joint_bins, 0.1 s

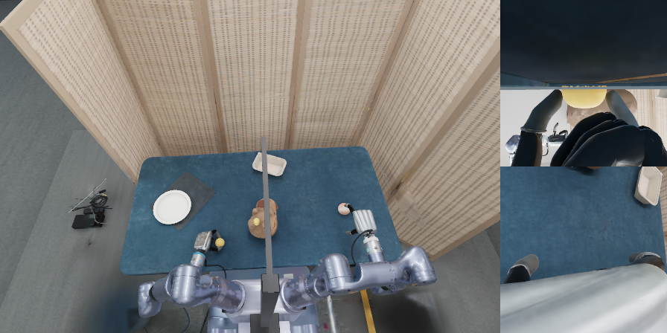R joints 3 -63 1 -96 -90 90 -11, 305 -394 237, 42 49 -77, 89 -5 46, 102, tips -9 66 143, -14 158 146, -23 84 86, -35 87 69, -52 89 61. L joints -2 -105 -16 -73 90 57 11, 298 198 14, 16 -89 -42, 98 18 0, 45, tips 29 95 120, 49 132 138, 41 86 80, 48 89 59, 62 90 47. Camera -195 16 1427, 56 1 -83, -2 -100 -3

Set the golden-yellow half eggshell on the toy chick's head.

128 128 128 128 128 128 128 255 128 128 128 128 128 128 128 128 128 128 128 128 128 128 128 128 128 128 128 128 128 128 0 128 128 128 128 128 128 128 128 128 128 128 128 128 128 128
